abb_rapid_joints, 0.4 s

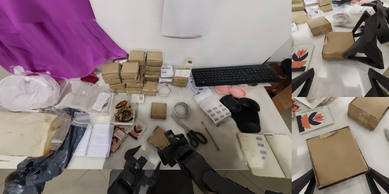R joints 8 28 56 -103 -14 -22 31, 341 -62 26, 56 38 -73, 57 -82 0, 83. L joints -35 -4 -19 98 -16 -15 1, 287 16 43, 71 -56 -43, -62 -79 -1, 98. Torso joints 20. Base. Camera 219 22 624, 52 1 -86, 0 -100 -1
T_ROB_R: MoveAbsJ [8.4,28.0,55.5,-103.0,-14.4,-22.1,31.0], vmax, fine, tool0;
T_ROB_R: g_MoveTo 83.3;
T_ROB_L: MoveAbsJ [-34.6,-4.3,-18.7,98.4,-15.7,-15.0,1.4], vmax, fine, tool0;
T_ROB_L: g_MoveTo 98.4;
Set_torso [20.0];
Set_base [0.0,0.0,0.0];

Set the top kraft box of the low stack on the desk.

T_ROB_R: MoveAbsJ [8.6,27.9,55.5,-102.3,-14.4,-22.0,30.6], vmax, fine, tool0;
T_ROB_R: g_MoveTo 81.0;
T_ROB_L: g_MoveTo 100.0;
